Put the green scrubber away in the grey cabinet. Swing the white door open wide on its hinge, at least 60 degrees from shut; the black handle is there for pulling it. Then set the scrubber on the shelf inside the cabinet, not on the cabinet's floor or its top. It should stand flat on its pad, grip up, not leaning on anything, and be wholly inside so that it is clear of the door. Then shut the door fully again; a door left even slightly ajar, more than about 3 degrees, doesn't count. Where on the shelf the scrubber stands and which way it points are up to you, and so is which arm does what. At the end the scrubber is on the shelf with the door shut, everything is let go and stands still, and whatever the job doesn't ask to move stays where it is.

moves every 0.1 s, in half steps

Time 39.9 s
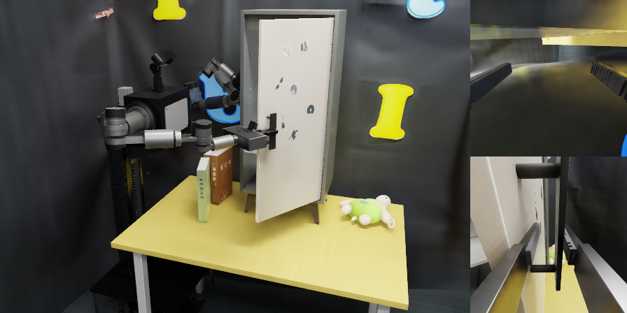C520 R539612634580500560560500420023e409598571 L536622797575562475443578524092e505609765

R481500519500502500500
R483500517
R483500519500504500500
R491500510
R491500512
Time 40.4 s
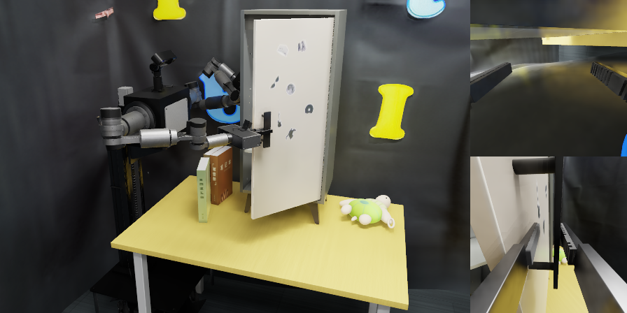C520 R535613639581501558558501419023e406598570 L536622797575562475443578524092e505609765

R486500520
R485500523500502500500
R485500523
R485500523500504500500
R486500520
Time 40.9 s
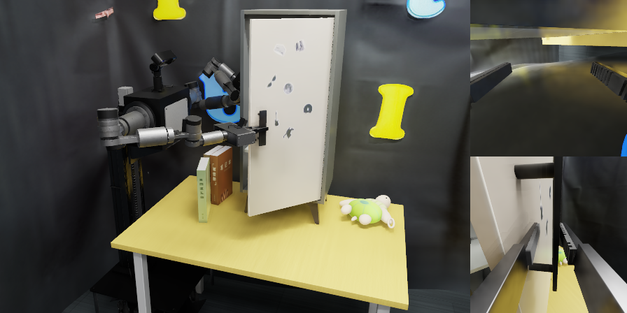C520 R531613645583500556556500417023e404598569 L536622797575562475443578524092e505609765

R486498520
R491500512
R494500513500502500500
R490500520
R487500524500504500500
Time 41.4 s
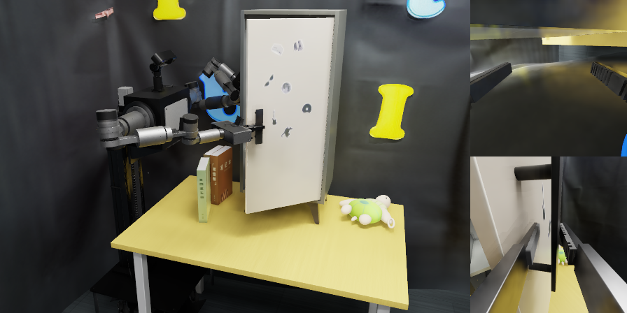C520 R528612650584500555555500416023e404599569 L536622797575562475443578524092e505609765

R489500523
R489502523
R487502524500502500500
R487500524
R494500513
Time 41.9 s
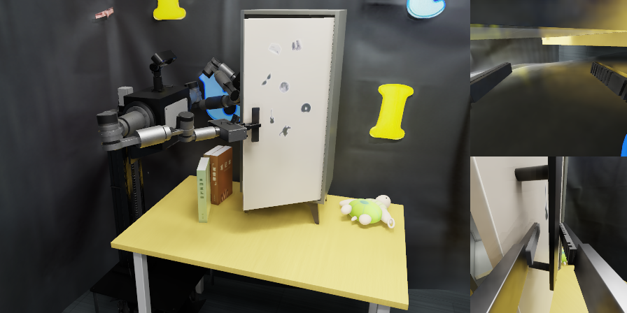C520 R525612656585500553553500415023e405601569 L536622797575562475443578524092e505609765

R496500512500504500500
R491500522
R491502527
R492500526500502500500
R492500526
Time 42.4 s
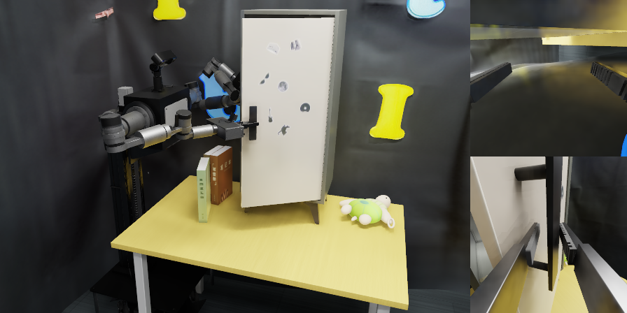C520 R523613662586500551551500414023e409603570 L536622797575562475443578524092e505609765

R492500524500504500500
R492502524
R495502517
R497500516
R495500523500502500500
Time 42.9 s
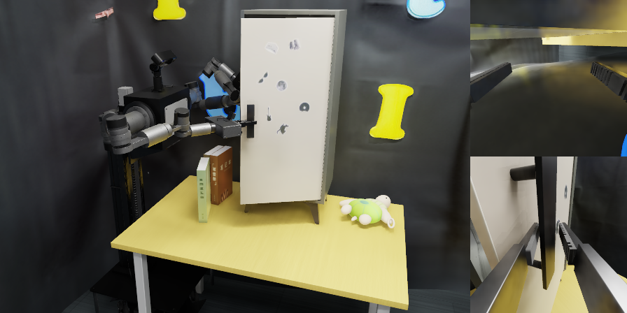C520 R522613668587500549549500413023e413604571 L536622797575562475443578524092e505609765

R495500527
R495500527500502500500
R495500527500504500500
R495500527
R493500528
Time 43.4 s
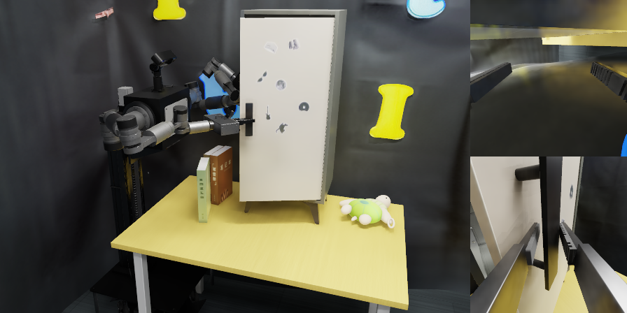C520 R520613675588500547547500412023e421605575 L536622797575562475443578524092e505609765

R495500527500502500500
R497500527500504500500
R498500529
R499500528500502500500
R498500529
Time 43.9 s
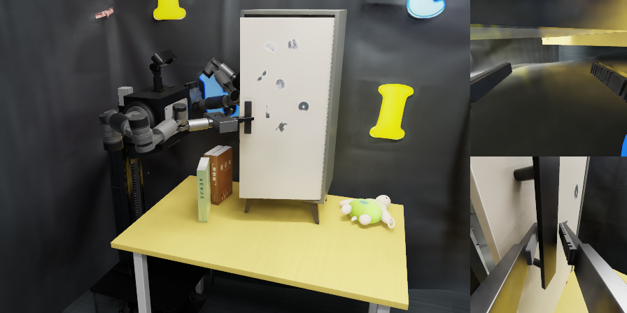C520 R520613682589501545545500411023e429606580 L536622797575562475443578524092e505609765

R498500529500502500500
R498500529
R499500528500502500500
R501500527499504498500
R499500528
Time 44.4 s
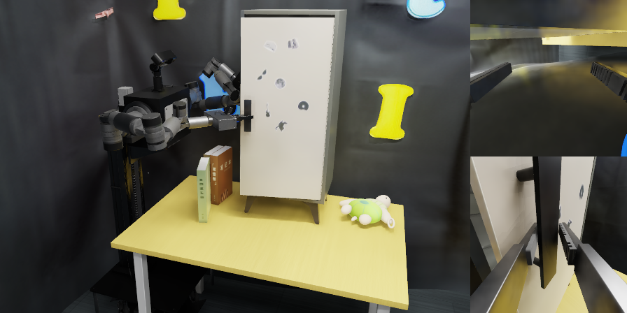C520 R519613690590500543543500410023e438606587 L536622797575562475443578524092e505609765

R499500528
R502500529500502500500
R502500529
R501500527501502502500
R501500527500504500500
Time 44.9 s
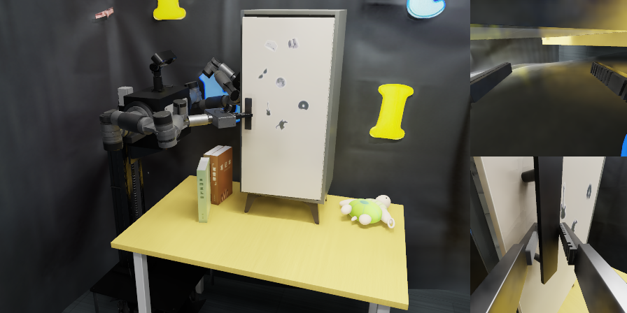C520 R519613698591500542542500409023e445607595 L536622797575562475443578524092e505609765

R502500529
R501500521
R502500516500502500500
R504500518
R503500520
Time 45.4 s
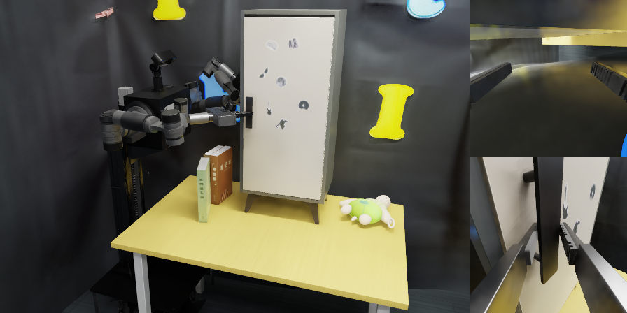C520 R520613703592500540540500408024e450607602 L536622797575562475443578524092e505609765

R504500516
R502500506500502500514
R499500498500500500514
R488500491500500500506
R479500488
